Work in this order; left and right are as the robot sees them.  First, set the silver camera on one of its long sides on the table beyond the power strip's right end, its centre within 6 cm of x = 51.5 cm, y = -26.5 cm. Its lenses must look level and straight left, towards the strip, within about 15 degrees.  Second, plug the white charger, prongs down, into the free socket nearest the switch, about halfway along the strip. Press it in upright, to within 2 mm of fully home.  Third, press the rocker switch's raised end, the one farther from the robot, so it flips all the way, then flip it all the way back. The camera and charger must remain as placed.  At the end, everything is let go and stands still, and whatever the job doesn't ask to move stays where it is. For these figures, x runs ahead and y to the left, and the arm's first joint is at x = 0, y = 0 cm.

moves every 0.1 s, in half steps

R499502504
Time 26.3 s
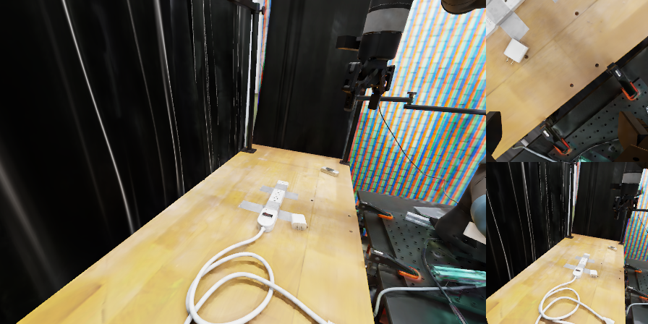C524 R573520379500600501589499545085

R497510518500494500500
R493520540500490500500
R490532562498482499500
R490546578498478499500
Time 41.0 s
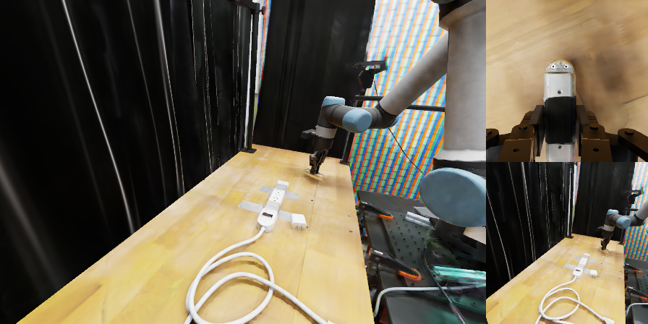C524 R580597448495600502569503572022

R468506503496486499490
R467504505498484499490
R468506503498486499490
R474506503497488497490
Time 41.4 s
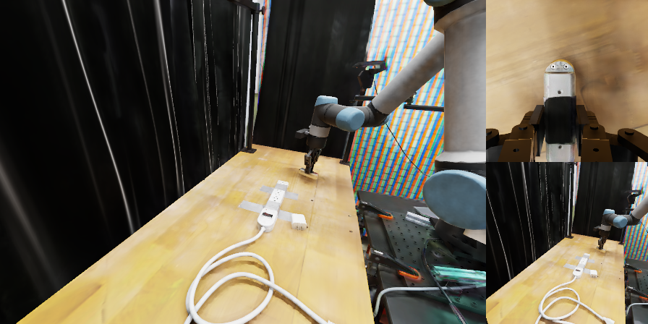C524 R575596449495600501563503577022

R473506500496488501490
R472504502494488505490
R468504503493486508490
R467506505493486508490
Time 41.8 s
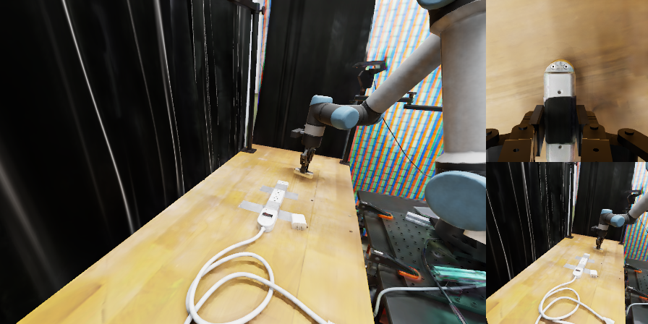C524 R569596450492600498557506582022

R467506505493484508490
R475506501494490507490
R475506501489490509490
R473506500484488512490
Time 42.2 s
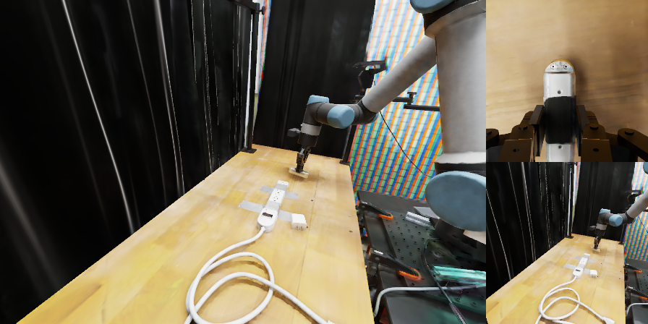C524 R564596451487599493550513586022

R466504503481484515490
R475504501486488513490
R477506501482490513490
R475506501475488514490
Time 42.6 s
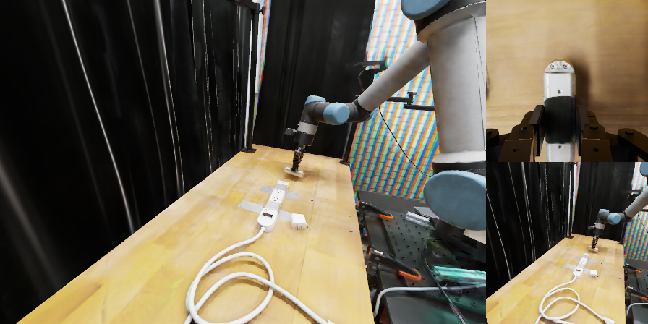C524 R559596451480596481541526587022

R476504503475488514490
R477504501471488512490
R477504501469488512490
R479504502472490511490
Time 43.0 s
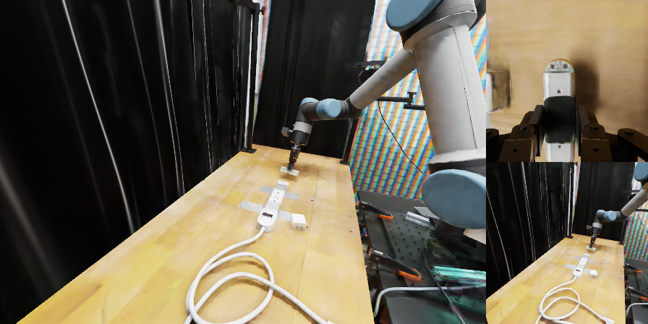C524 R555596452475590465533542585022

R483506501472490509490
R484506499471490506490
R485506502471490506490
R485506500472492504490
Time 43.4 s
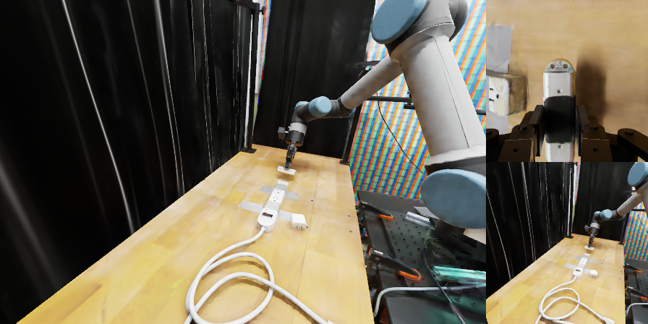C524 R551596452474581447525558577022

R487508500472492504490
R485508500470490502490
R488512499477492501490
R490514499483494501490
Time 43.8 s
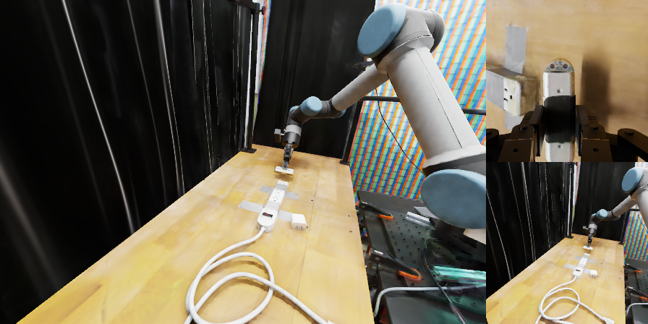C524 R549596452476572434520570569022

R492516498487496500490
R494514498489496501490
R494514498490498499490
R494512498490498499490
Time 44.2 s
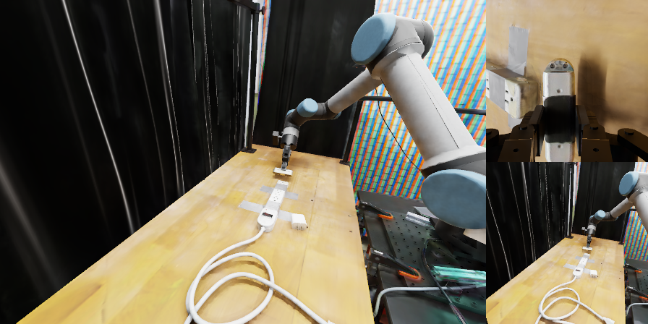C524 R548598453477568430519573565022

R494512498490498499490
R497510497492496500490
R499512498
R499512496
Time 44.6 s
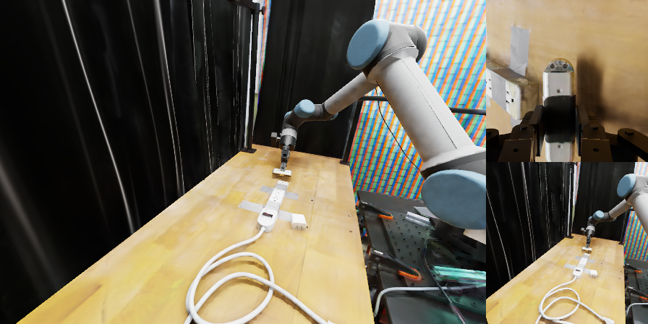C524 R547599453479565427518576562022

R501512498
R501512498
R501514496
R501514496
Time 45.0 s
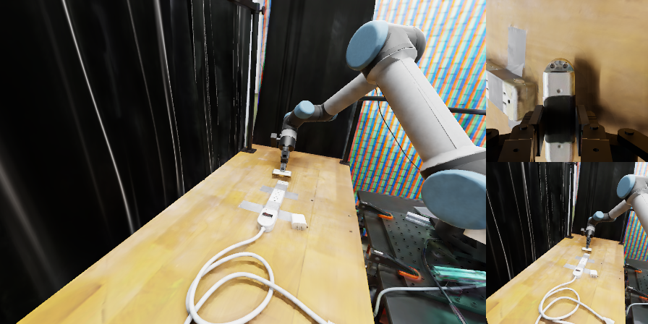C524 R547600453479565427518576563022

R501512496
R501512496
R501514496
R501512496
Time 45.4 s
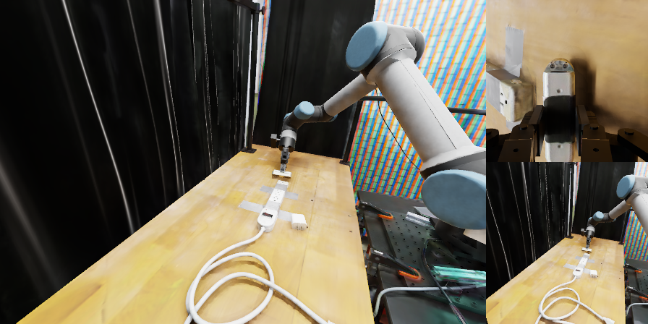C524 R547601453479565427518576563022

R501512496
R501512496
R501512496
R501510496
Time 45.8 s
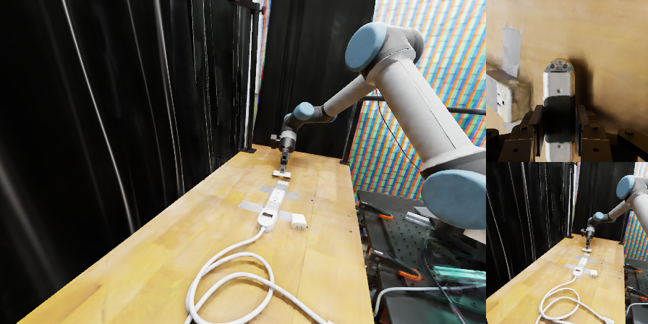C524 R547601453479565427518576562022

R501508496
R501508496
R501506496
R501504496
R501504496
R501504496
R501504496
R501504496
R501504496
R501504496
R501504496
R501504496
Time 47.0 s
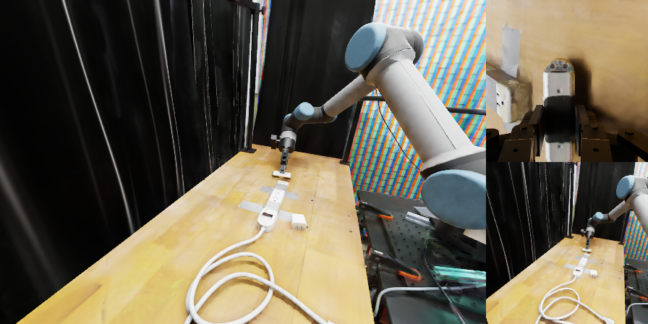C524 R547602453479565427518576562022

R501504496498502501514
R501504498498502501505
R502504499498500499505
R502504501
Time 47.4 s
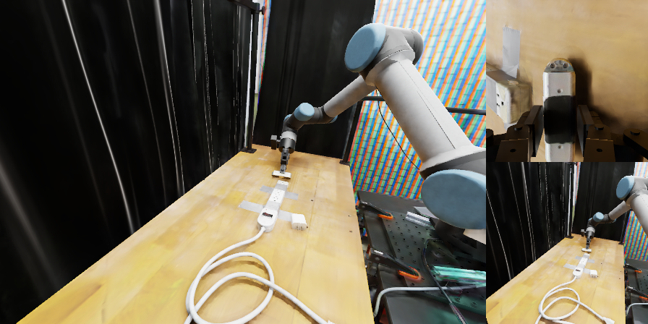C524 R547602453479564426518577562027

R503502505
R502500509
R504500514
R506500516
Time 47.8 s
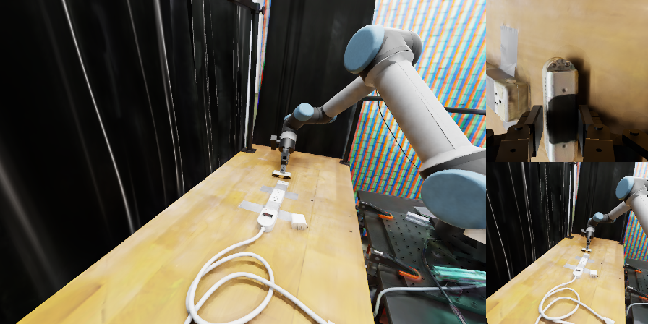C524 R548602454479564426518577562027

R505498520
R505496520
R503490520504502499505
R501486519509502498505
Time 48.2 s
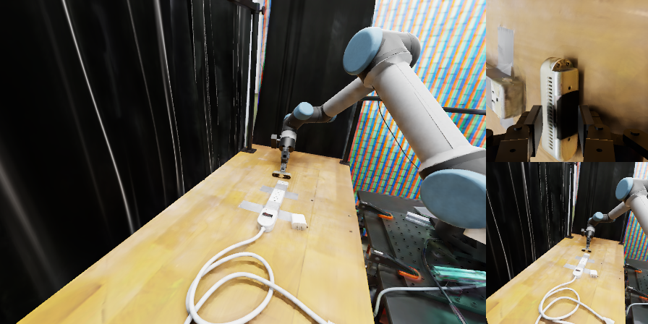C524 R548602457479565427519576562030

R496476513513500498532
R493468508513500498528
R493462502516500496526
R492462500516500496514
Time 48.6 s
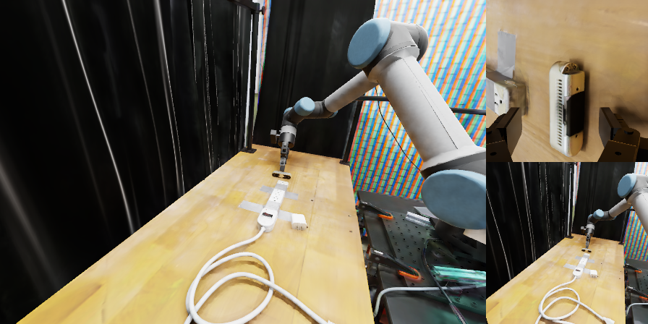C524 R547597458481571433520570568059

R492462500516500496500
R494470500511500497500
R496470499511500497517
R495468494511500497517
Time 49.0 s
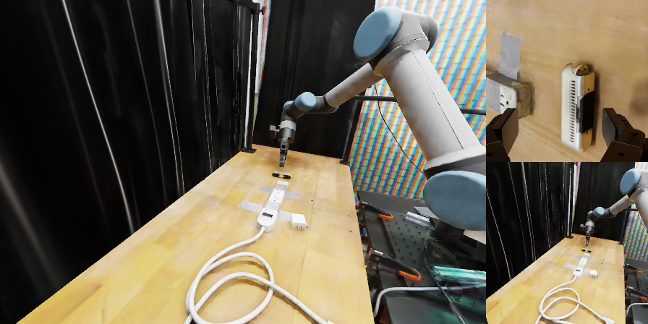C524 R546593458483576438521565573068

R495462490513500498515
R495462490511502497500
R495462490511500497500
R495462490511500497500
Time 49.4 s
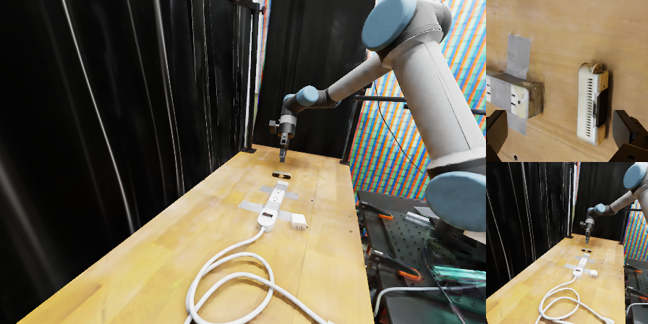C524 R545588456484580442523560577077

R496468493511500499500
R498470491511500499500
R497468489509500498500
R498464485509500496500
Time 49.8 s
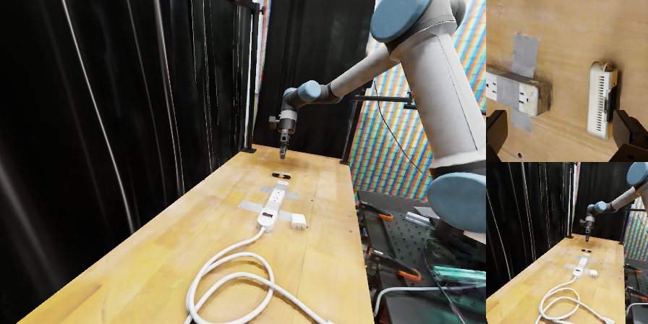C524 R545583454485584448523554581077

R496462486509502498500
R498464485511500499500
R496464484511500499500
R500470487509500498500
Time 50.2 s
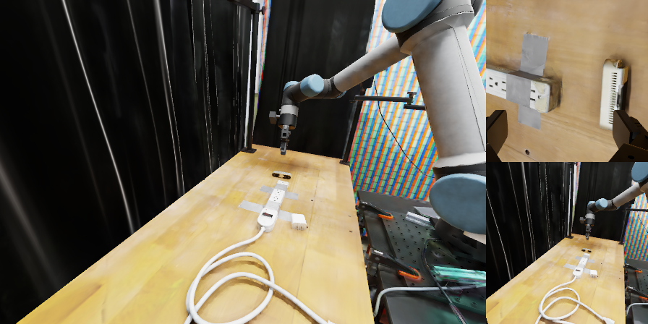C524 R544578451486587452524549583077

R499480496
R500490500
R500494500
R500494500
R500494500
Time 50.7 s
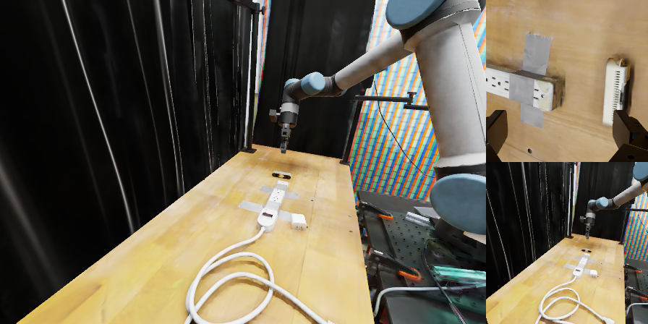C524 R544576451487588454524548584077

R500496500
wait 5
R499500498
R498502491499494504500
R496508478500486508500
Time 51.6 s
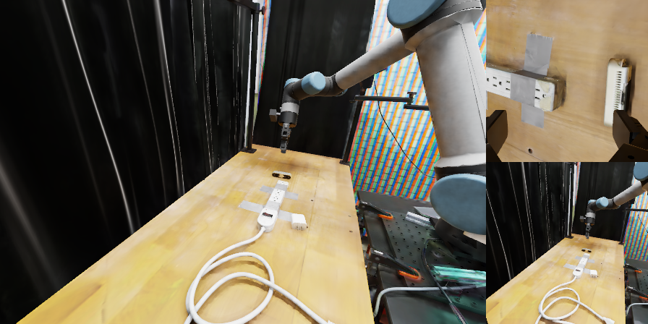C524 R544576450486587453522549585077

R496512465498478514500
R493516452499472516500
R494518442498466520500
R493522431499462525500
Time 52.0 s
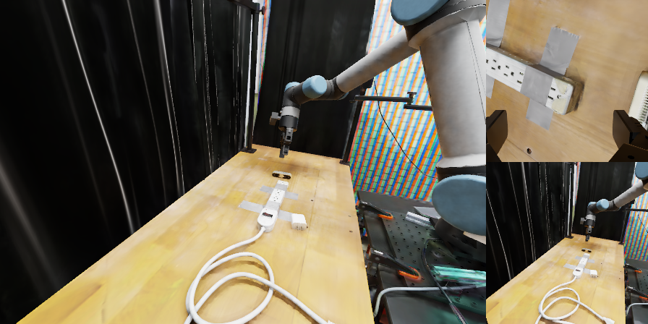C524 R543579441486586450502550586077

R493524423498458529500
R495526417499454533500
R497526412500450535500
R498526408499450537500
